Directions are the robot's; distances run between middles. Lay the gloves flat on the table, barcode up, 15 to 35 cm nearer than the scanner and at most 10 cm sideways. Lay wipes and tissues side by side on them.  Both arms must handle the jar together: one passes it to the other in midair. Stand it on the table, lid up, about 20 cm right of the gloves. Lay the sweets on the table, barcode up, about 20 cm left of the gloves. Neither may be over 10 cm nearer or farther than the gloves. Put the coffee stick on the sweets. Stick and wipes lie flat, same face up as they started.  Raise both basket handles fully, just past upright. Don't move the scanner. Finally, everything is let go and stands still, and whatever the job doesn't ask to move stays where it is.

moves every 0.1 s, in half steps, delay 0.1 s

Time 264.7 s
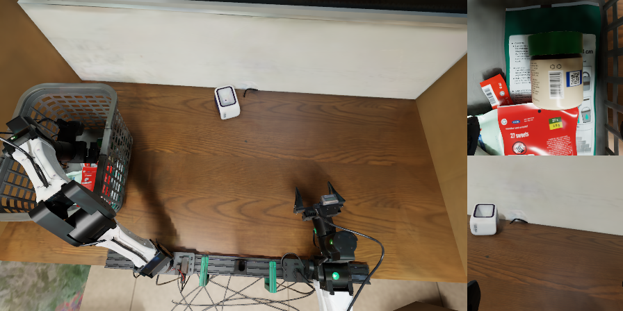C566 R561678303488505599598488513097 L375690335505594535600495499097

L519586513480496493500
L517578511482496495500
L517572511484496497500
L514560505486496497500
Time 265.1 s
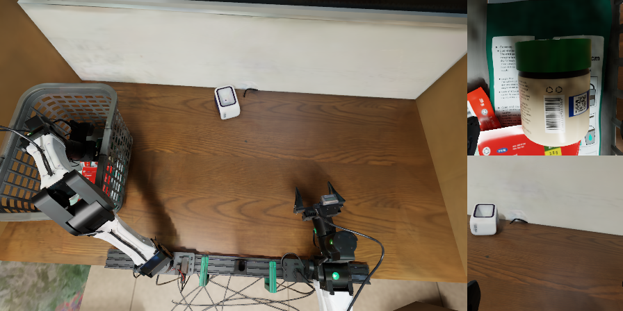C566 R561678303488505599598488513097 L376700339508595529600491500097

L514552499488496499500
L512548499490496499500
L514548497490498499500
L514546497490498499500
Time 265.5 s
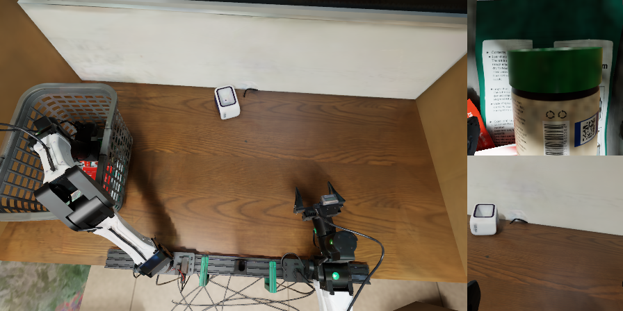C566 R561678303488505599598488513097 L377705341509596528600491500097

L514544495490498499500
L514542497490498501500
L514542495490498501500
L516542495490498499500
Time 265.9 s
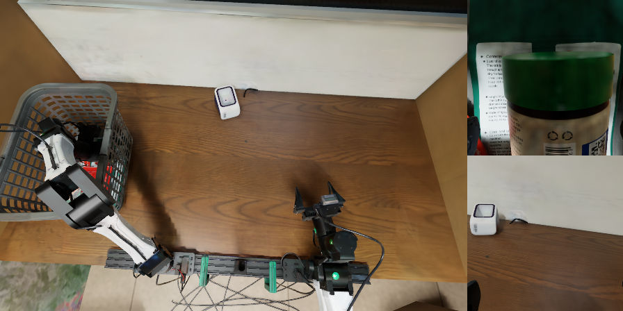C566 R561678303488505599598488513097 L377709342509596528600491500097

L516536493490498499500
L513530491490498499500
L513526491492498501500
L511524491492498501500
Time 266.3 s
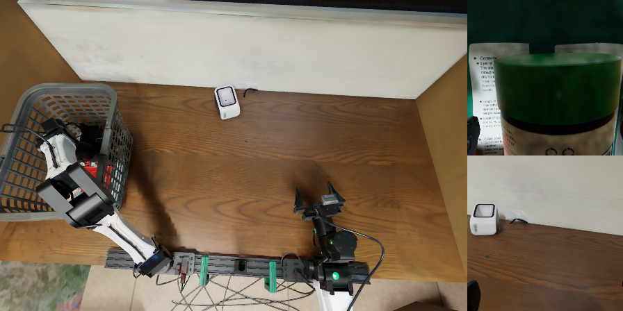C566 R561678303488505599598488513097 L377711342509596528600490501097

L513524491492498499500
L511520491492498501500
L510518493492500501500
L504512496
